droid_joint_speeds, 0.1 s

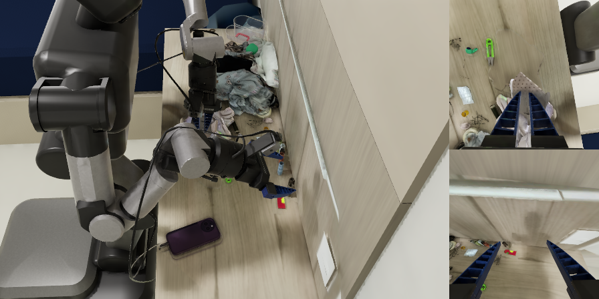R joints -6 -18 -3 -141 162 -80 97, 444 -216 261, 83 13 -54, 15 -99 -1, 102. L joints -72 69 -97 -125 -110 -43 -65, 238 123 80, -5 -31 -95, -98 19 -1, 16. Camera 255 -863 1149, 4 64 -77, 100 -6 0

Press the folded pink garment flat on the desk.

[0.00, 0.00, 0.00, 0.00, 0.00, 0.00, 0.00, 0.00, 0.04, -0.07, -0.01, 0.07, -0.03, 0.01, -0.01, 0.84]
